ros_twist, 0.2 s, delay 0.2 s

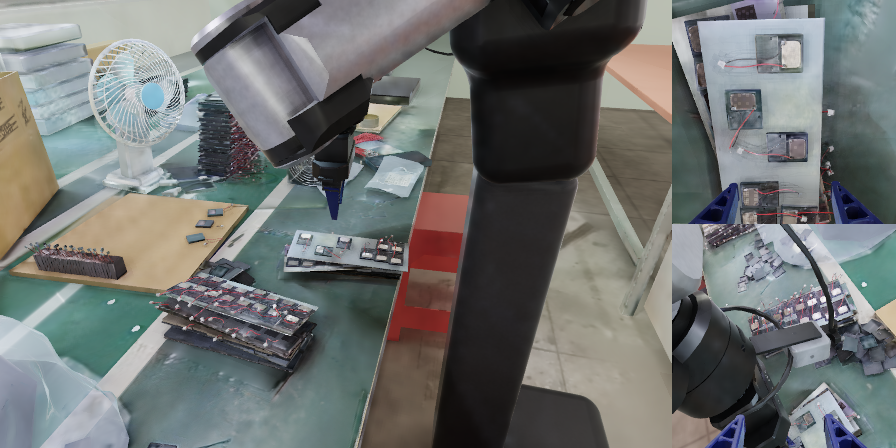R 291 -46 340, 7 85 -53, 88 -30 -37, 41. L 228 46 110, 7 -9 -99, 11 -99 10, 49. Camera 50 712 461, 23 -84 -49, -97 -26 0

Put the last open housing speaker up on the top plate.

right_twist: {linear: {x: 0.000, y: 0.000, z: 0.000}, angular: {x: 0.00, y: 0.00, z: 0.00}}
right_gripper: {position: 0.041}
left_twist: {linear: {x: 0.006, y: 0.010, z: 0.039}, angular: {x: 0.00, y: 0.01, z: 0.01}}
left_gripper: {position: 0.055}
